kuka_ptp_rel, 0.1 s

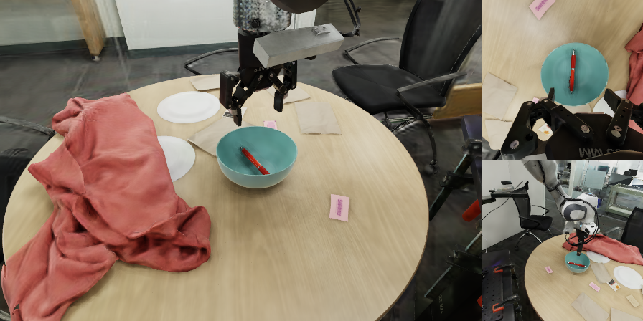R joints 24 31 -21 -114 16 143 28, 608 34 147, 0 0 -100, 60 80 0, 88. Camera 449 483 447, 31 -69 -65, -92 -39 -1

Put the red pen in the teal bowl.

END
